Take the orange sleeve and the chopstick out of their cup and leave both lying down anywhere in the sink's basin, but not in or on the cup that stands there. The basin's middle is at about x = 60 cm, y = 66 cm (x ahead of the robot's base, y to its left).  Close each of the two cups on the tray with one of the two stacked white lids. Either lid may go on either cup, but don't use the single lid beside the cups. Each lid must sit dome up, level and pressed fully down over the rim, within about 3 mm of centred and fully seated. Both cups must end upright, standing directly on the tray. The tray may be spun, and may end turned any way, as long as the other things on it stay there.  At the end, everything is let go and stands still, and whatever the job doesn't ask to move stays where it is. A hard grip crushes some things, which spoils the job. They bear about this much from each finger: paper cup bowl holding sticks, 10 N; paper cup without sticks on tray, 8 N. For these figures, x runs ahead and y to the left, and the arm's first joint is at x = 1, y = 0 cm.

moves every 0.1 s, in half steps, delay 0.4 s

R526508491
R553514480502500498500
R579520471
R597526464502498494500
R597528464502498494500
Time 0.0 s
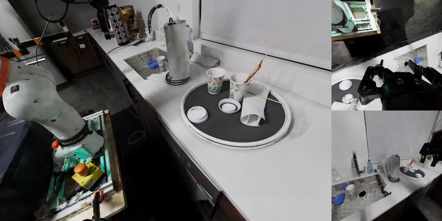C543 R428535422479595524481472594088e355471323

R597528464502498492500
R598526462502498492500
R596524462500498492500
R598524462500498494500
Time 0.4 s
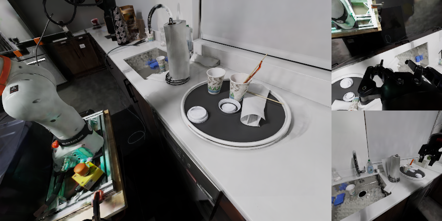C543 R437537419480595525482471594088e358470324

R600522462500498494500
R599518464502496494500
R602518462502496492500
R604516462502496492500
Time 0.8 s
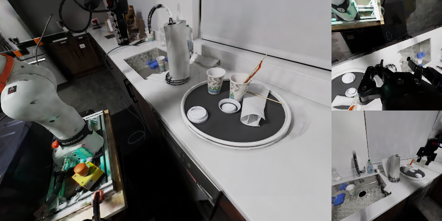C543 R448541414482595526481470594088e362468327

R602516462500498492500
R602516460500498494500
R602518458500496494500
R602516458500496494500
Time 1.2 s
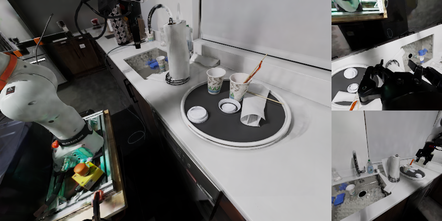C543 R462545408484595528480469593088e369466330

R602518458500496494500
R604518456500496494500
R602516456500498494500
R604516454500498490500
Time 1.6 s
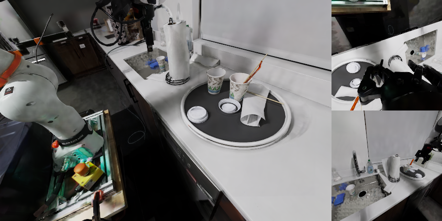C543 R473548404486595530480468593088e375465332

R604516454502496488500
R600516456502496488500
R598516454509496480500
R600514456513496474500
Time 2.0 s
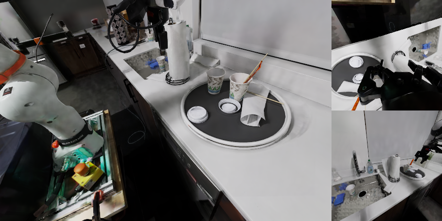C543 R486551398488594531479467592088e383464335

R592512459517496471500
R590510459521496469500
R588512457521496467500
R580516457521496469500
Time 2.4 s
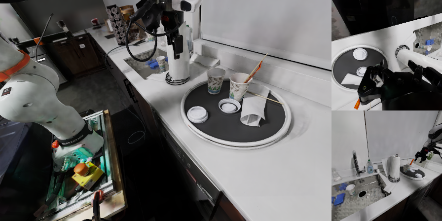C543 R501554390495594533476467591088e391464338

R580518455521498467500
R582518453521498467500
R578516455519498467500
R580516451519498467500
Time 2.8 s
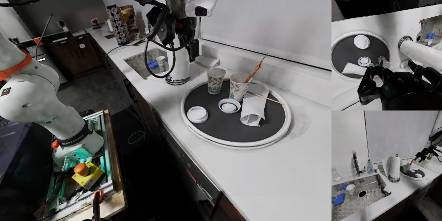C543 R513556385507591540470463588088e395464338

R584516451519496465500
R582514453517496467500
R590512449517498465500
R596510448517498465500
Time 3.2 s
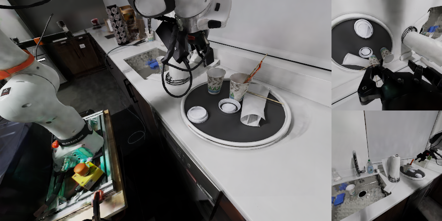C543 R526559378521583551463459583088e400465338

R596508450517498465500
R596510448517498465500
R596508450519496465500
R592506451519494467500
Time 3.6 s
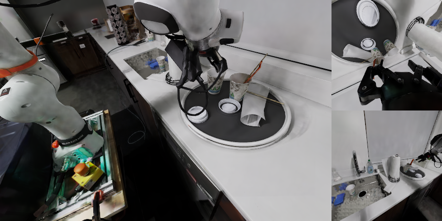C543 R536561372533573559455457578088e406466339

R586502455517494469500
R576500461515494471500
R565498470513496474500
R555496476511496478500
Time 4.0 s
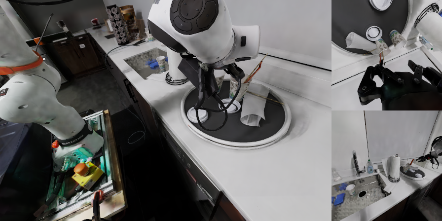C543 R548564364545562565449458575088e415469340

R547494482509496482500
R537490487507496486500
R531488487507496486500
R529488487507496486500
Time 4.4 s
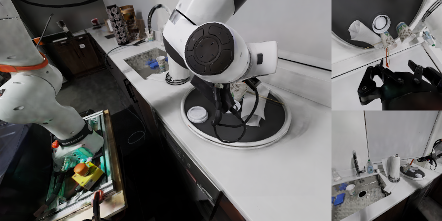C543 R556566359551551569443459572088e424473340

R527488487509498486500
R527490485509498486500
R527492485508498488500
R522492489506496490500
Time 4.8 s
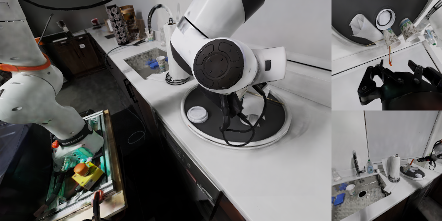C543 R560566357552548571441460570088e428475340

R518490491504496490500
R516488495504498492500
R512486496504498492500
R510486496504498494500
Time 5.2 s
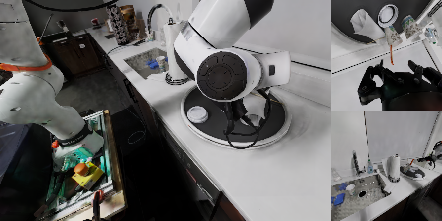C543 R562566356554544572440461570088e430476340

R510486496504498494500
R508490496502498494500
R506494496
hold
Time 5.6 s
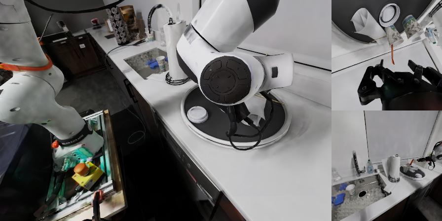C543 R564567355554544572439461569088e431477340

hold
hold
hold
hold
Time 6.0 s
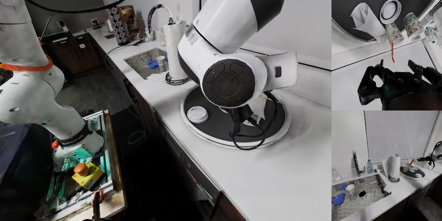C543 R565565354554541573437462568088e432478339

R507508520498506498495
R517514539494510496495
R528526557490514496484
R535538569488516498488
R537542569490512500472
R542542562490508502482
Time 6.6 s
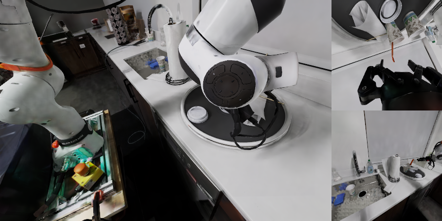C543 R566565355555540573437462568085e432478340

R540536542492506502474
R541530528494506500483
R530520511494506500463
R520514503494506500470
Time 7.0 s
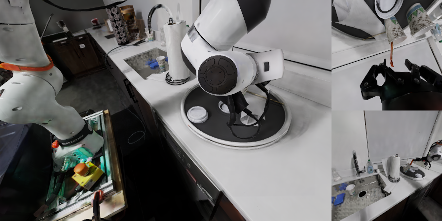C543 R570569366559540570440465571066e434479343

R512508498494506502472
R508504496494504502482
R504504498494504502491
R504504498494504502500
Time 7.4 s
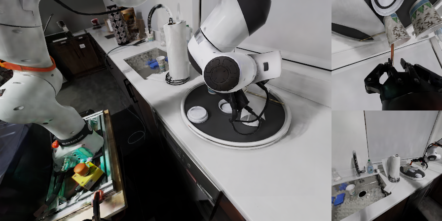C543 R574572371560540569440465572037e438483346

R502504500494504502500
hold
hold
hold
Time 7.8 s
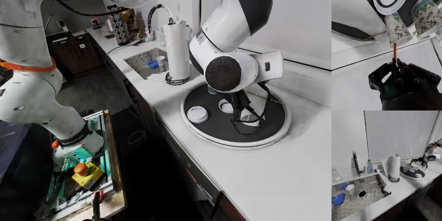C543 R575573370560541569440466573014e439483346

R498498496
R496498496
R496498496502500500494
R496496496502500500494
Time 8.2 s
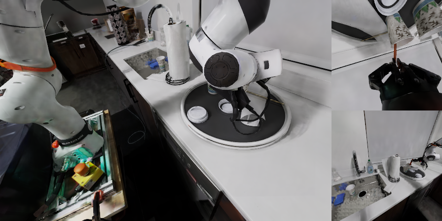C543 R576573371561543567441468574014e439483347

R496496498502500500491
R496494498
R496496500502500502493
R496496500502500502494
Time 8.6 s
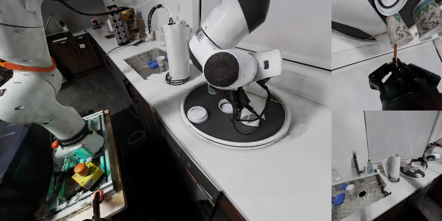C543 R576573371561543567442468574010e439483347

R496496500502500500494
R496496500
R496496500
R496496502
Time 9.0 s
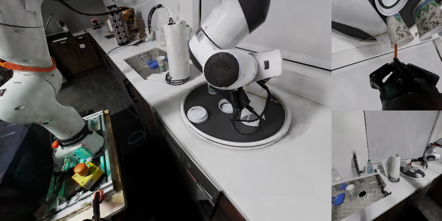C543 R576573370561543566442468575007e439483347

R496496502
R496496502
R496496502
R496468502
R496440502
R496404500
R494380500
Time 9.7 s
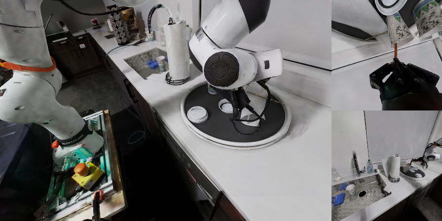C543 R576573370561543566442467575007e438483347

R492368500
R494364500
R496376500
R500390500494500504494
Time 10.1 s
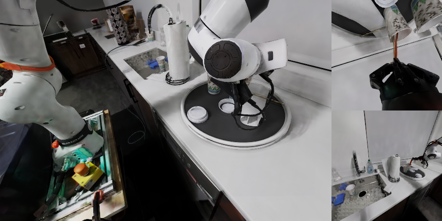C543 R576564371562541567442466574007e435480346

R504432502494502504494
R508470500494502502494
R510500502494502502494
R512514500492502504494
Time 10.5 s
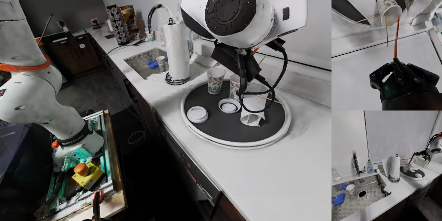C543 R575543370561540568441465573006e427475344

R512516500492502504494
R512516500492502502494
R512512502494500502494
R512510502
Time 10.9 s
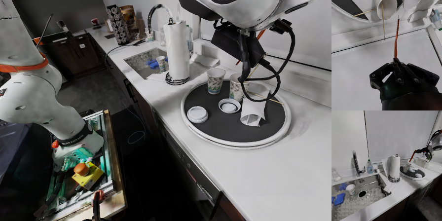C543 R574535370561539569441465573006e424473343

R512506500
R510502498
R508500498
R504498498
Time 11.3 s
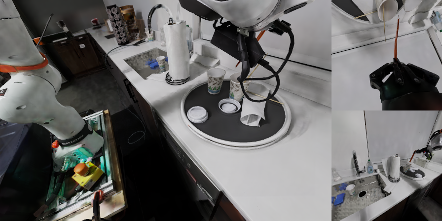C543 R574536371561542567442466574006e424473343

hold
hold
hold
hold
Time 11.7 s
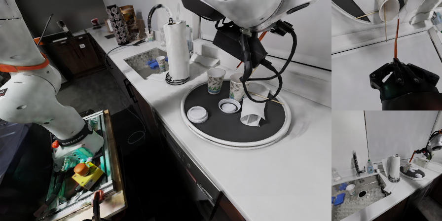C543 R575537371561543567442467574006e425474344

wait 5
R475492521494500506494
R454486540486500511494
R457482538488500510494
R440472552484502511494
R426474553481502513494
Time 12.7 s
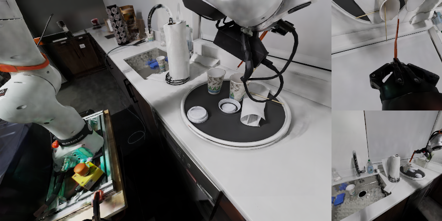C543 R576537371561543567442467574006e425474344

R414474557479502517494
R407472565477502517494
R403472564477502519494
R403474564477502519494
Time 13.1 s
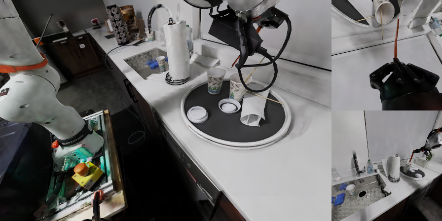C543 R573535376558550564443469576006e423472345

R424482543486502511494
R426484541486502511494
R422486541483500513494
R416484553479500517494
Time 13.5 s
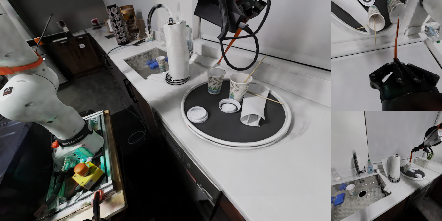C543 R562531386551566556446474580006e414469345

R428486545487498514494
R422484549487498514494
R418486547487498516494
R410484555483498517494
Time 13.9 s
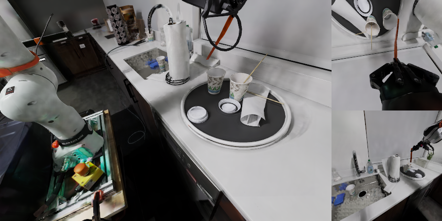C543 R554528393547574548448479583006e408467344

R424486543489498514494
R424484545487498516494
R422484547485498517494
R418480555481498519494
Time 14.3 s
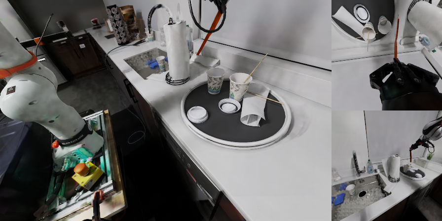C543 R548526400543580542450482585006e405466343

R415476565479498519494
R413474569479498521494
R415476567477498521494
R419478567477498521494
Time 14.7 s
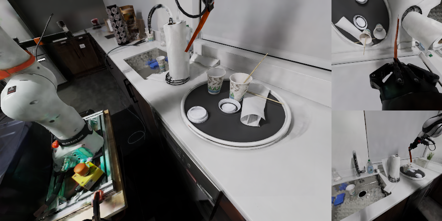C543 R537524408537586535451486586006e401465343

R423482567475498521494
R427486569475498523494
R431490573477502523494
R433492576477504523494
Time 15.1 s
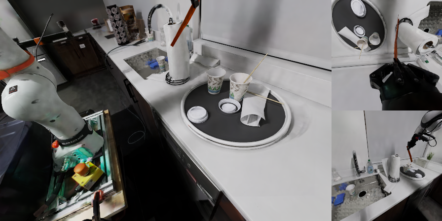C543 R525520417528592526451491587006e400465345

R435494576479504521494
R435496578487512522494
R433496578493520520494
R433498576497524518494
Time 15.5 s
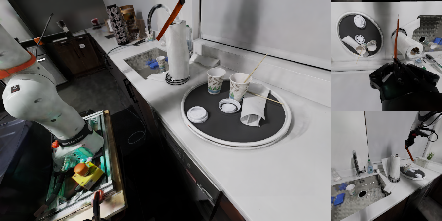C543 R514518425520597516452496588006e401466348

R429500575499528518494
R423502577501530518494
R423506577501530518494
R421512577503530520494
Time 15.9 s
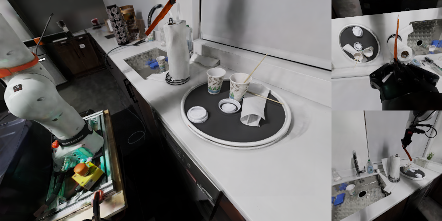C543 R503517437511599507460498592006e406468354

R419518579503530520494
R419522579505530522494
R419528581505528522494
R419534581505528524494
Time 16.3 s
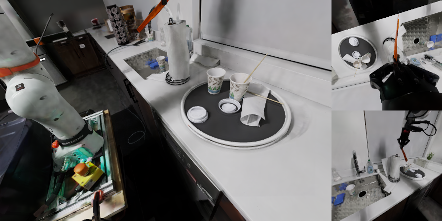C543 R494518446507600506476496597006e407469358

R419536579505528522494
R421542579507526522494
R423546579507526520494
R427548579507526520494
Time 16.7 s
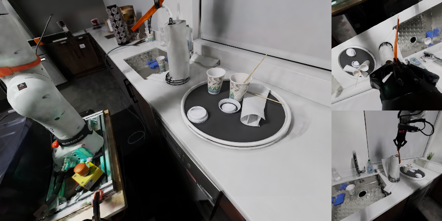C543 R485521456502600506493494600006e407470361

R431554579507526518494
R431560579509526518494
R431562575509524518494
R431568571509524518494
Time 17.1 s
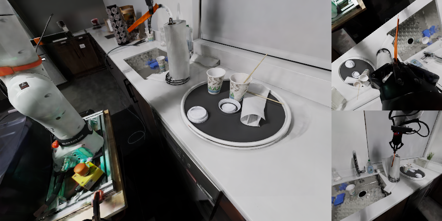C543 R477526464497600506507494600006e408471364

R431570569507524518494
R433570568507522516494
R433572566507522516494
R435572566507522516494
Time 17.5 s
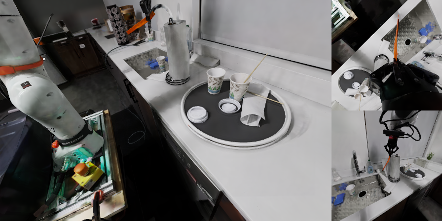C543 R470534475492599509521493598006e409473368

R436572562507522518494
R438574562507522518494
R438574562507524518494
R440574560507524516494
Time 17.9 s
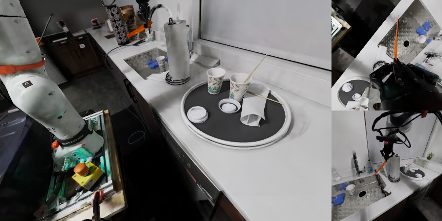C543 R463544483489599511533493594006e410475372

R440576560507526516494
R440578558507526518494
R442576556507524518494
R446578554507526518494
